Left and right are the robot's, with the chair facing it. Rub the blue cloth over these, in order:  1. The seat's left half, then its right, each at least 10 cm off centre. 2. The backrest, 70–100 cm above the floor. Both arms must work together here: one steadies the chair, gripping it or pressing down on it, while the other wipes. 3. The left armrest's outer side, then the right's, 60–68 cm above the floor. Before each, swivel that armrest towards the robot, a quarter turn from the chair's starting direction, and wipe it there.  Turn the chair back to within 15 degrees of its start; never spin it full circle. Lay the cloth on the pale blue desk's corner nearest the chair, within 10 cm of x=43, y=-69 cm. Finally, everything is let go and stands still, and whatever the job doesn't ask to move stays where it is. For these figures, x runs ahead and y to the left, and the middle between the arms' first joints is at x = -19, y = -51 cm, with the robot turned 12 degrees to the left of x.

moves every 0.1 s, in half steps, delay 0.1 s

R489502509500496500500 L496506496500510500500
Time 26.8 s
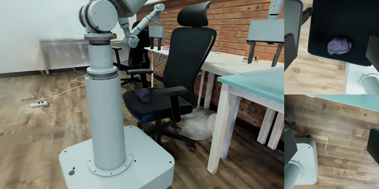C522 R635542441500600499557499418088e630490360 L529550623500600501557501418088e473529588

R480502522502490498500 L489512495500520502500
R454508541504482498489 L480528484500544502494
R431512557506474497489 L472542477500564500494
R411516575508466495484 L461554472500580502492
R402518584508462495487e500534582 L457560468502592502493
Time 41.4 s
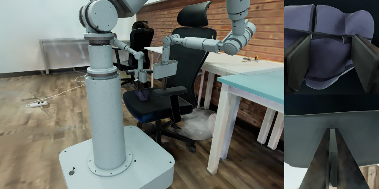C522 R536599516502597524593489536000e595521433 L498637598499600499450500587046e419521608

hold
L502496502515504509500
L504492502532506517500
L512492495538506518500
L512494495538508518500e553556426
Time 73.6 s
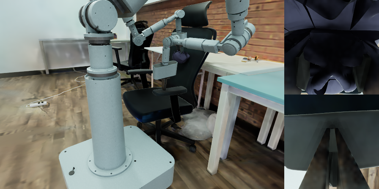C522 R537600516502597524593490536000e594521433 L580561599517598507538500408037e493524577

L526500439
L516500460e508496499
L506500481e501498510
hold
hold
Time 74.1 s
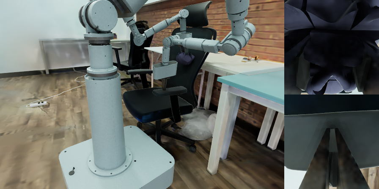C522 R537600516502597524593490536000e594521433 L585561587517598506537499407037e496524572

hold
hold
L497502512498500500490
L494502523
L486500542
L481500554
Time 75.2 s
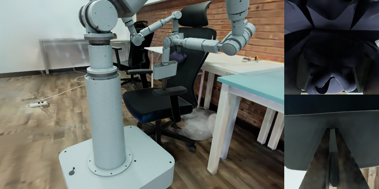C522 R537600516502597524593490536000e594521433 L575563612517598505537498407037e488524585

L466498586
L474498563
L484500540
L494500517
L499500506
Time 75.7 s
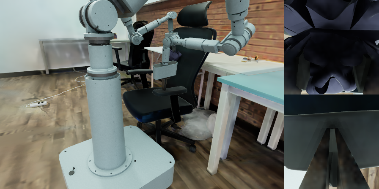C522 R537600516502597524593490536000e594521433 L568563628517598505537498407037e483522593

hold
hold
hold
L505498489
L510496479
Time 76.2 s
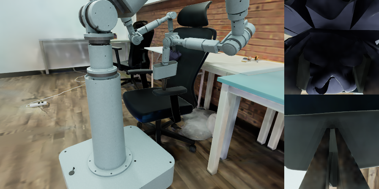C522 R537600516502597524593490536000e594521433 L568563628517598505537499407037e484522593

L516496462500498500490
L523498448
L536498416
L546498391e536512432
L546500393e534510434
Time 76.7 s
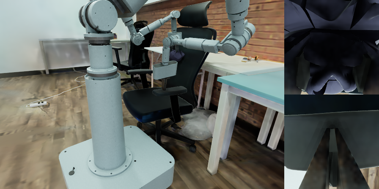C522 R537600516502597524593490536000e594521433 L574561615516598507540500408037e488523587

L541500404
L538500412
L536500414
L526500439
L516500460
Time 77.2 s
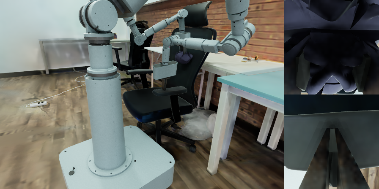C522 R537600516502597524593490536000e594521433 L584561592517598507539499408037e495524574

L508498481e501498506
L503500494e497500512
hold
hold
hold
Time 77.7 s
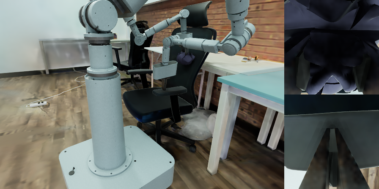C522 R537600516502597524593490536000e594521433 L586561587517598505538498408037e496524572

R500488500 L482502498
R498472500500502498500 L461506496
R473474489502522502500 L431520493
R450480479505542508500 L406530489502500500490
R433490468503550512500 L378550484506500503490
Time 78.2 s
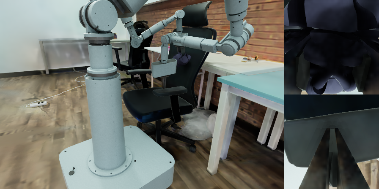C522 R534597515505597524596489524000e591523433 L576563587518598506538499408037e487529572

R426498465503556512500 L359564478509500505490e366556489
R424502463505556512500 L361570475509500505490e360546488
R424502465505554512500 L367566479509500505490
R445524475503538508500 L371564474509498507490
R462544484501522506500 L371562472509498507490
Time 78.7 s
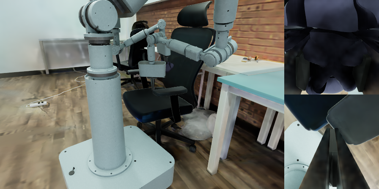C522 R517597506507596525597499475000e573533426 L542578582514598515539508408037e455540567

R483546492500510502500e467516473 L376560462515500509490
R496542496e480510478 L377558452521498510490
R503524510 L381554435521498510490
R507506525 L384552427519498512490
R531500513 L386552425513500509490e397480434
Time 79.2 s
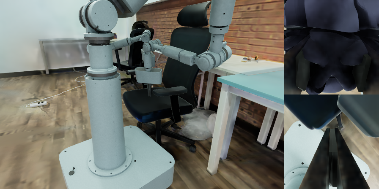C522 R514606506508596525595500468000e567535421 L511592571507595531540526412037e424541558

R556500495 L386552423507500505490e387470433
R583502488 L384548419
R600502490 L388540419
R614502497504502498500 L389526414498502502490e392442444
R615502501508502497500 L391516408496502500490e393432434
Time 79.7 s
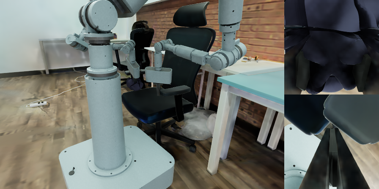C522 R531605505507596526595502469000e579533417 L484604552504593536540532414037e397532545

R613502509510502495500 L388506400494502501490
R614502515512502495500 L392498398494502499490
R611502523512500495500 L398496403e418416442
R609502527512500495500 L400496407500502502490e428414425
R606502538512502495500 L423498429
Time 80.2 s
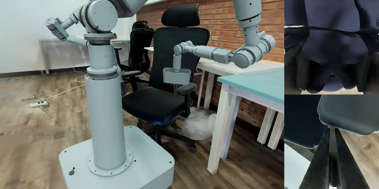C522 R558606510509593535595502469000e596528409 L457604527507594534539529413037e374515533

R605502542512502495500 L449498455
R599502551512500495500 L478498480e484464457
R598502555510500495500 L493500493e491468451
R593500563512500495500 L494500497
R587500570512502495500e508490521
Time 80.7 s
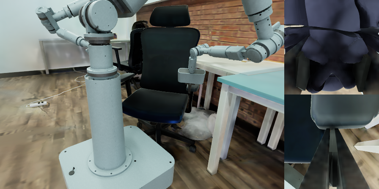C522 R584607523513588545595502469000e606523408 L449604519505594534539529413037e367503522

R580502575512502495500e499492532 Le499484472
R572500579512502497500 Le498480464
R567500586512500497500
R561500590512500497500
R551500589510500497500
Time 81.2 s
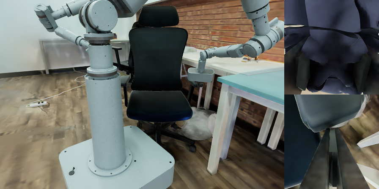C522 R604607544517582554595501469000e606520418 L448604519505594534539529413037e367501518

R545500588510500497500 Le501482468
R532498583510500497500 Le501480466
R526498576510502497500
R518498565508500497500 L508500501
R513500555506500497500 L516500500496500498490
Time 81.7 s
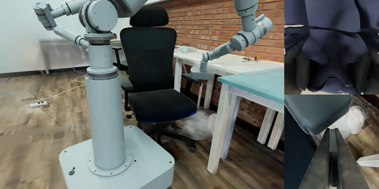C522 R614608565520577561595501469000e601516434 L448604519505594534539529413037e367499515

R508500545 L528498497491500495490
R505500536504500500500 L538496498489502493490e505498487
R502498524 L532498499491502495490e504494483
R499498514 L520498500496500496490
R501500508 L510500499
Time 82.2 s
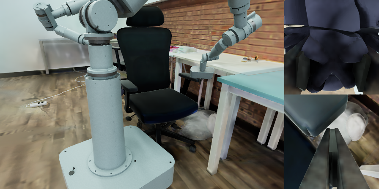C522 R617608574520574564595501469000e597513444 L455604518509596527539522410037e368500514

hold
hold
hold
L503500506
L505498508
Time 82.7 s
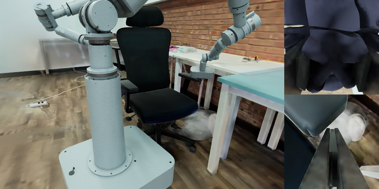C522 R617608574520574564595501469000e597512445 L456604518509596526539521410037e368500514

L512498515
L516498521
L515496533504498500490
L512496543508498499490e507504491
L496498559512498501490e498498500
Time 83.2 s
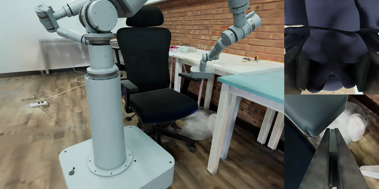C522 R617608574520574564595501469000e597512445 L458603523509596528539522411037e369502514

L479500572516498502490
L475500575518498502490
L475500575518498502490
L475500575518498502490
L477498573516498502490
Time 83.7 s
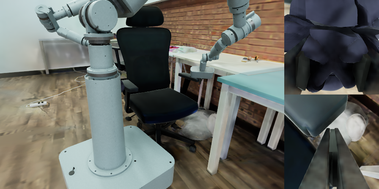C522 R617608574520574564595501469000e597512445 L453603541506591542540536416037e368502518

L482498566512500503490e493510535
L488500561512500503490e496512537
L494500543508500501490
L497500526504498500490
L497500512
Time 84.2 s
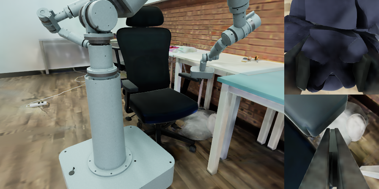C522 R617608574520574564595501469000e597512445 L449603555503586550540545420037e366503525

L500498504
hold
hold
R497488488 L503500490
R494478478 L504500480498502500490
R490454457 L510500457492502499490
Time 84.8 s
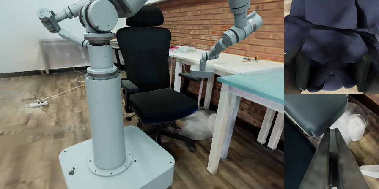C522 R616605574520574564595501469000e599513442 L449603556503586551540546421037e367503524

R487436433 L516500438488502499490
R485424413496502502500 L523500425486504497490
R482420399492504503500 L526502419483504496490
R479422388489508507500 L528502419482502498490e512508483
R478428378483512512500 L530500421480502498490e514510483
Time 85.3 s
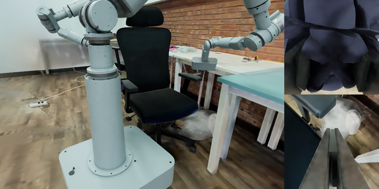C522 R611587553520577560594502466000e611514422 L454603538506591540540534415037e368503519

R480434377479514512500 L535500422482502496490
R478436380479514512500 L535500422483502496490
R478434380479516512500 L533500424488492501490
R478436380479516512500 L531500429493480507490
R478436380479514512500 L531500427494452517490e600504368
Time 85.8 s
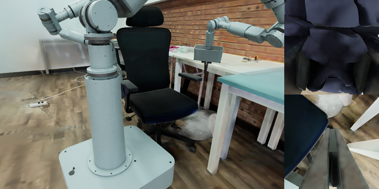C522 R604571520517590540588505453000e621509407 L462603518506596527543522412037e377506509

R478436380477514514500 L529500425494428525490e637508358
R480436381479516514500 L552500437492420525490
R484438381479516512500 L570500453492420525490
R502446379481516510500 L588498473492424523490e661612543
R518454380483518510500 L604498496494430519490e655632601
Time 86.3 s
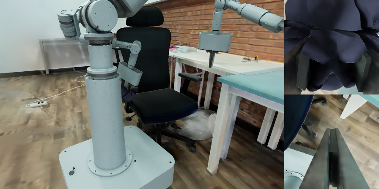C522 R599554487509598518580504440000e629502397 L473603500469594511582533454037e412513486

R542464377487522509500 L605500526500444516490
R558470378489522507500 L598498539501456514490
R568474375486522505500 L571498531501470510490e591542571
R566476375486522505500e514420374 L548498521500482504490e557524551
R561478387488522505500e505418383 L523500510500492502490
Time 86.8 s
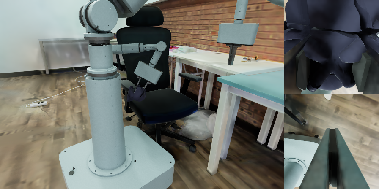C522 R611545455503600505567502426000e634490373 L495602505455589494589544491037e443534508

R556480398490520505500 L508502503
R537488430494512503500 Le501514534
R524492455496508500500 Le500518544
R510496481 L502502504
R505498493
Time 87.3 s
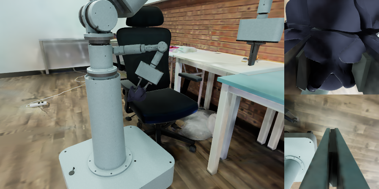C522 R621542436500600499557499418000e633476353 L495603506453588493588546492037e445537515

hold
hold
hold
L509498513500490500490
L521496526500484498490
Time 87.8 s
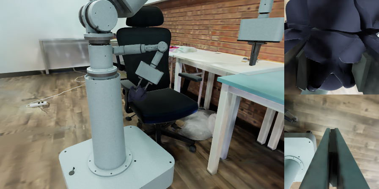C522 R621541436500600498557498418000e633476352 L496603506454588492589546493037e445538516

L489498533500498498490e489518551
L453498533502512500490e460522568
L422502550506518501490
L407502559510518501490
L395502577512518503490
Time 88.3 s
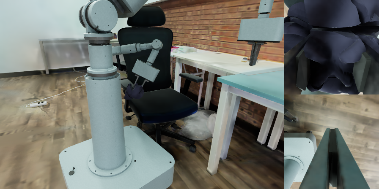C522 R621541436500600498557498418000e633476352 L488602515455589495589544491037e437540527

L392502587512518501490
L401502596514520499490
L404500606514520499490
L415500613512520497490e402472568
L423500618514520497490e404464564
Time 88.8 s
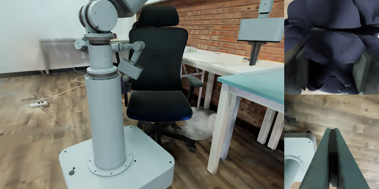C522 R621541436500600498557498418000e633476352 L462602540457589514587545480037e412538546

L432500623512524503490
L440498628509532509490
L455498635509536511490
L465498640509540511490e468462600
L480498643507542509490e470454599
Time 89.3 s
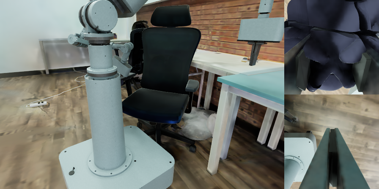C522 R621541436500600498557498418000e633476352 L446603572459585533576552461037e395529568

L488496642507540507490
L500496641506542503490
L510496642504542500490
L522496641498544496490
L532496640491544495490
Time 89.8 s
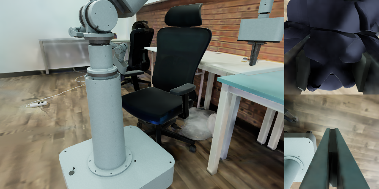C522 R621541436500600498557498418000e633476352 L446604608474584548554554436037e389512596

L543494636491544495490
L551492634491544495490
L563492628496544498490
L571492626502542500490
L584494616504540500490
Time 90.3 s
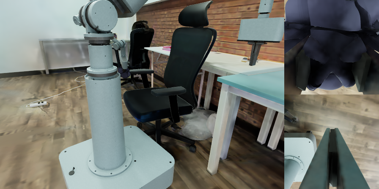C522 R621541436500600498557498418000e633476352 L460604642498588547525546415037e392487623

L593492609504542500490
L604494598504542498490
L610494594504540498490
L617492583506538499490
L624492574508540499490
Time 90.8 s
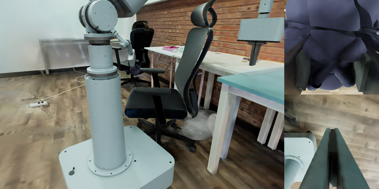C522 R621541436500600498557498418000e633476352 L485604668517587547489549413037e402483630

L630492560510540497490
L636492551512538499490e564544502
L638494537512538501490e574546501
L643494526510538499490
L644494514510538499490
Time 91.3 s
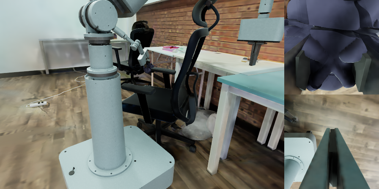C522 R621541436501600498557498418000e633476352 L519603682534582545458556429037e419493632

L645492506512538499490
L638494493512536497490e576546480
L631494485510534497490e572548475
L614500473506530497490
L602496474508528497490
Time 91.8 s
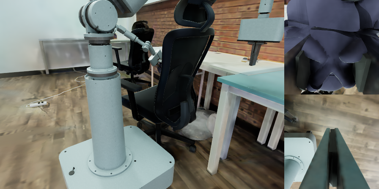C522 R621541436501600498557498418000e633476352 L555602681550578539437563454037e439502630

L584496474508524497490e550524481
L572498473506518497490e542528476
L556500474502514498490
L544498480502512500490
L527498487502508500490e514522481
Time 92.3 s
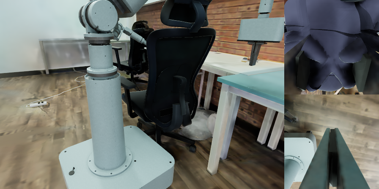C522 R621541436501600498557498418000e633476352 L574602674558575532431566471037e451506626

L517498492e504528476
L507502493
hold
hold
hold
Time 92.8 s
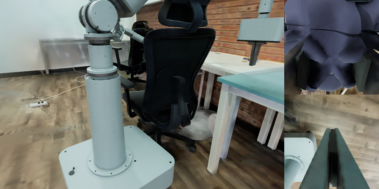C522 R621541436501600498557498418000e633476352 L578600673559574532431567474037e453509624

L487500507500496502490
L473502513501492506490
L442504528501482512490
L419504538502474518490e472518485
L391504521498466516490e449530475
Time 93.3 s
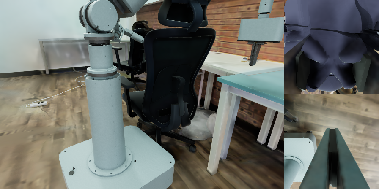C522 R621541436500600498557498418000e633476352 L569602676551578537429562467037e449510623

L375504496495462513490
L362506467493462511490
L361504453493462507490
L360506445490462505490
L362504445490462503490
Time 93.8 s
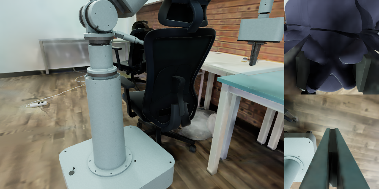C522 R621541436500600498557498418000e633476352 L536602671527585546440552440037e431516616

L364502445492464503490e414514458
L364504443492464505490e417512454
L366506441494464501490
L368506441498466498490
L365506437500466496490
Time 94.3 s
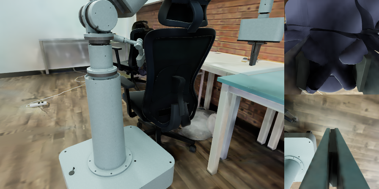C522 R621541436500600498557498418000e633476352 L500603656510588547464547420037e408518604

L365506435503466492490
L365508433505468491490
L365510431503468492490
L365508433503466490490
L365506431505466491490
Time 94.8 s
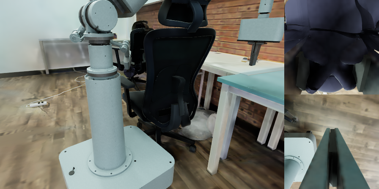C522 R621541436501600498557498418000e633476352 L466603641502585552495552415037e383515582

L368506426507468491490
L374506422511470489490
L384502407513474489490
L395500394515478488490
L410500380509482485490
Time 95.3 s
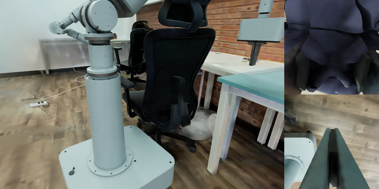C522 R621541436501600498557498418000e633476352 L436603621497579561524560424037e365504547

L421502371502486484490
L455500372497492486490
L488500375495496486490
L524500391495500488490
L543502403493502493490
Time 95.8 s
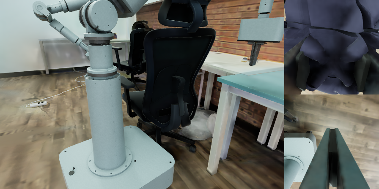C522 R621541436501600498557498418000e633476352 L425603590503578562539556427037e360487517

L538502434495502494490
L524502459495500494490
L510500483
L504500496
hold
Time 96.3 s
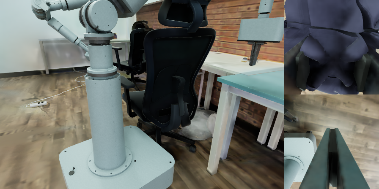C522 R621541436501600498557498418000e633476352 L432603577507580559540552424037e362485509

hold
L504500500
L508500499
L518500500502500502490
L528498499
L537498492
L541500486
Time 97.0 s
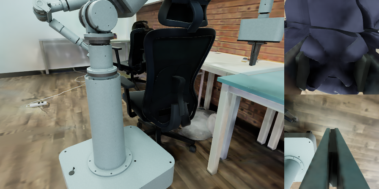C522 R621541436501600498557498418000e633476352 L435603576506580560539553425037e365488507

L538500462
L534500438496500498490
L535500426
L537500426
L537502428e518512482
